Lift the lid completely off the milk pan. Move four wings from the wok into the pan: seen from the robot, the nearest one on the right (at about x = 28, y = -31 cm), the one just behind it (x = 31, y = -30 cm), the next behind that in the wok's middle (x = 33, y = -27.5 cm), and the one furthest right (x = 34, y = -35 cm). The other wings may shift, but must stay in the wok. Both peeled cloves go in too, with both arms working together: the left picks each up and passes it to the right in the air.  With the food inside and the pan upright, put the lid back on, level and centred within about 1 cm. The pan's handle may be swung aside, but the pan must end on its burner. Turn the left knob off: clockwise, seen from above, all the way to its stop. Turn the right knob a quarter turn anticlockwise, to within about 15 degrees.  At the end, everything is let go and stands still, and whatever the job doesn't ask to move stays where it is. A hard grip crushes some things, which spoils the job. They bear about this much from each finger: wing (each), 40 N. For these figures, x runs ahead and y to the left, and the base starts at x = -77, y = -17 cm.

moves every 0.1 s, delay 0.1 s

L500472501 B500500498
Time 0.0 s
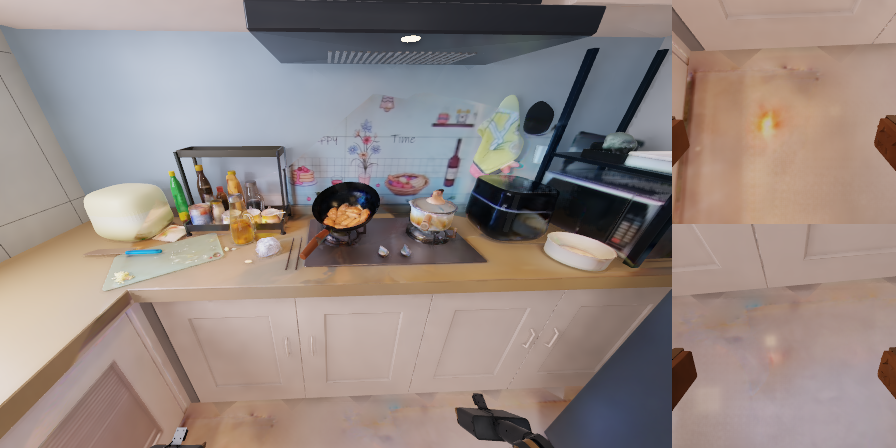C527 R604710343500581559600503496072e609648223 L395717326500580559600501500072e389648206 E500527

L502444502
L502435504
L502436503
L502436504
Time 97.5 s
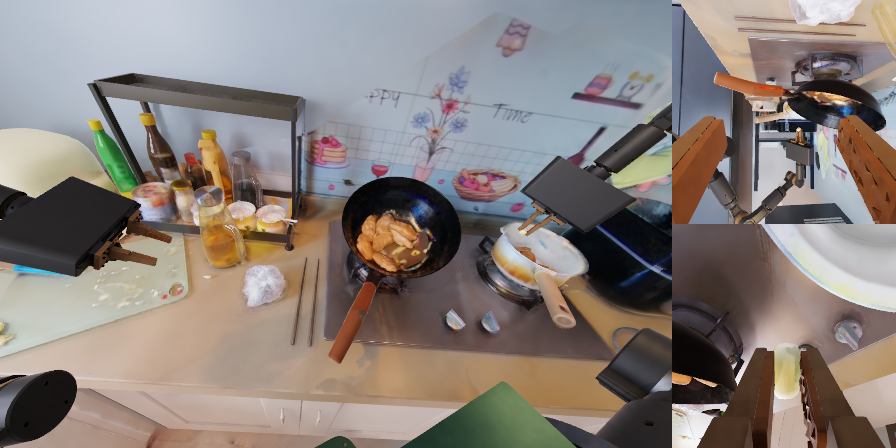C540 R624577347467594494564518426009e622476286 L436580315588547506493500600042e402597262 E476542

R558516510496509497500 Le488504496
R529531504497505498500
R501543499
R489544496
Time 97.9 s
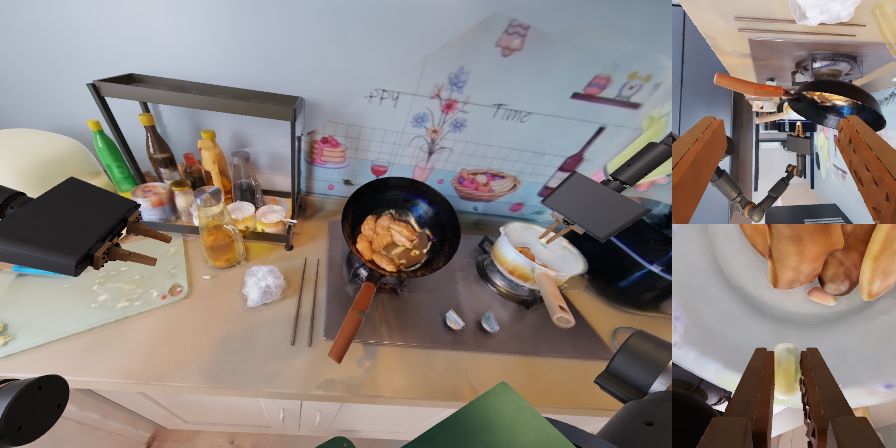C540 R642587350470595492557512419009e630483295 L436580315588547506493500600042e400598261 E476542

R486544495
R488534496
R491524497 Le490502497
R496512499 Le490502497
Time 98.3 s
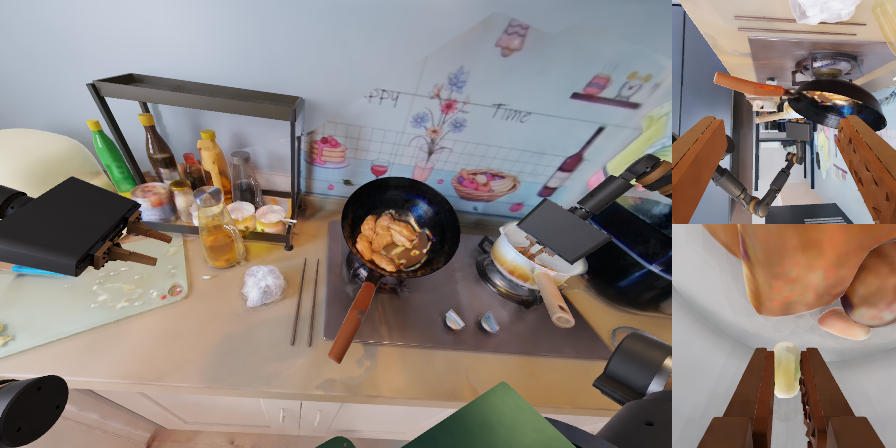C540 R637604348470595492558511419009e632486300 L436580315588547506493500600042e399598261 E476542

R499503499
hold
hold
hold
hold
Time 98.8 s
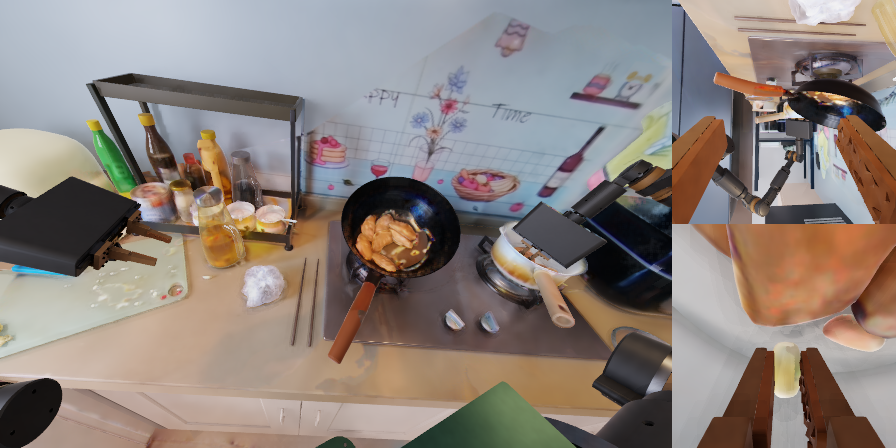C540 R636606348470595491558511419009e633487301 L436580315588547506493500600042e397598260 E476542

hold
hold
hold
R500499500500500500519
R500499500500500500519
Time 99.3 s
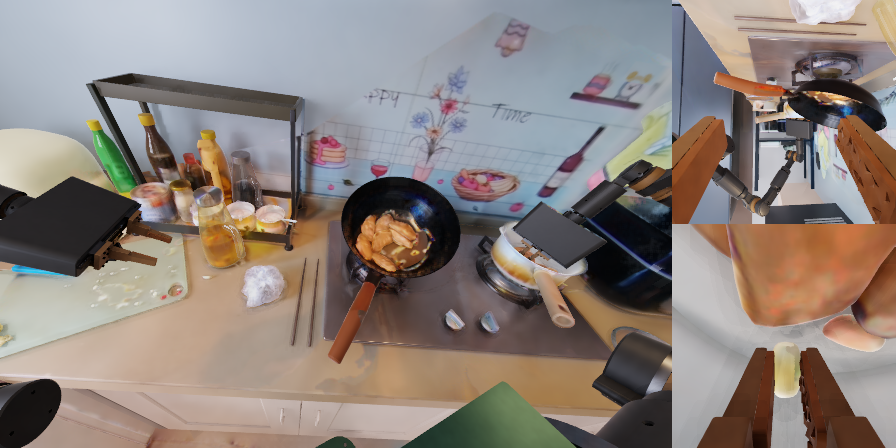C540 R636606348470595492558511419016e633487301 L436580315588547506493500600042e397598260 E476542

R501496501500500500511
R502493501
R510471503
R516449504
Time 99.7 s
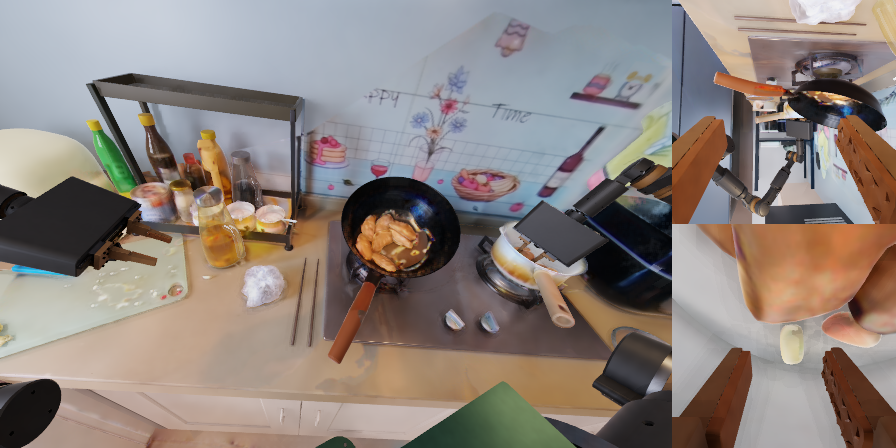C540 R638600348469595491558511419027e632486299 L436580315588547506493500600042e397598260 E476542

R524447501
R529450496502500498500
R540470480505501492500
R549488466508502488500
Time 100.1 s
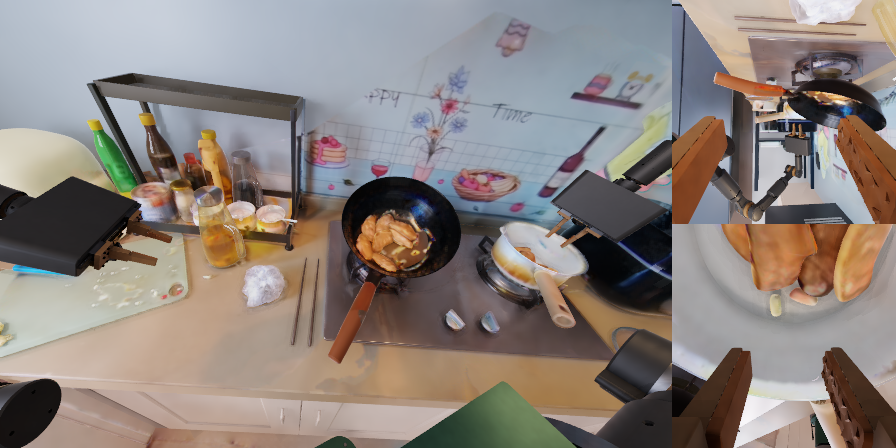C540 R651581345475597494558510419027e632481288 L436580315588547506493500600042e397598260 E476542

R549495460508502488500
R549498459508501488500
R549500458507501489500
R549500458507502489500
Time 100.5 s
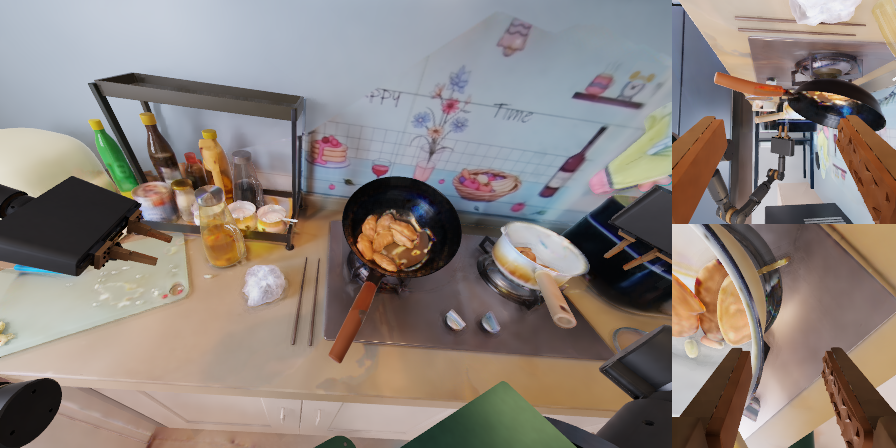C541 R671581329492600505559509420027e633476271 L436580315588547506493500600042e397598260 E476542

R548506459508502489500
R546513460508502489500
R539520465504501495506
R533524470500501500506
